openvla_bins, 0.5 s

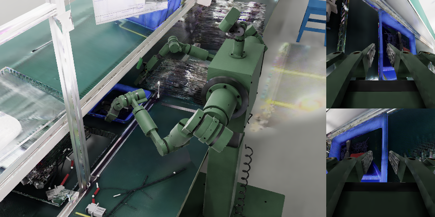R -153 -162 2349, -62 67 41, 40 -18 90, 42. L -295 36 2063, -32 20 93, 31 -90 30, 30. Camera 1273, 0 -83 -56

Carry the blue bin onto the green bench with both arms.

129 126 134 126 127 131 125 128 128 128 128 128 128 88
